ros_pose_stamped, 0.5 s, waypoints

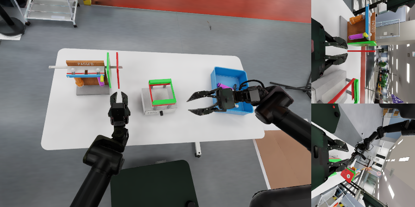R 389 -79 275, 0 97 -26, 93 10 36, 31. L 545 188 110, 94 -5 -33, -6 -100 1, 19. Camera 176 188 850, 37 -21 -91, -16 -97 16
right_pose: {position: {x: 0.3892, y: -0.0793, z: 0.2752}, orientation: {x: -0.444, y: -0.659, z: -0.504, w: 0.340}}
right_gripper: {position: 0.0311}
left_pose: {position: {x: 0.5448, y: 0.1878, z: 0.1099}, orientation: {x: 0.815, y: -0.021, z: 0.579, w: 0.019}}
left_gripper: {position: 0.0192}

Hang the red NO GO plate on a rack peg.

right_pose: {position: {x: 0.3891, y: -0.0793, z: 0.2751}, orientation: {x: -0.444, y: -0.659, z: -0.504, w: 0.339}}
right_gripper: {position: 0.0324}
left_pose: {position: {x: 0.5448, y: 0.1895, z: 0.1107}, orientation: {x: 0.815, y: -0.022, z: 0.579, w: 0.017}}
left_gripper: {position: 0.0197}
